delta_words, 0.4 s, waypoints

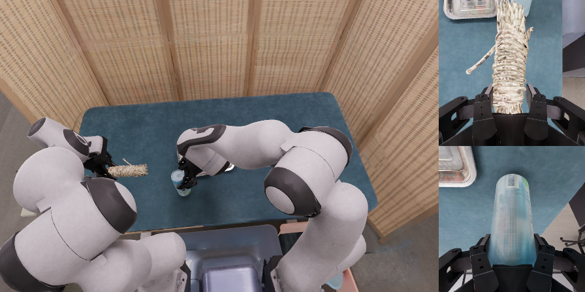R -176 1000 480, -63 76 -18, 25 -3 -97, 54. L -418 921 476, 34 94 3, 13 -1 -99, 41. Camera 1130, -1 84 54, 100 1 0

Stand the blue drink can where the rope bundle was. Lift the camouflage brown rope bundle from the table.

R left 28 down 8 away 10 ccw 1 tipleft 4 close 40 L right 1 down 1 away 1 tipaway 0 close 40
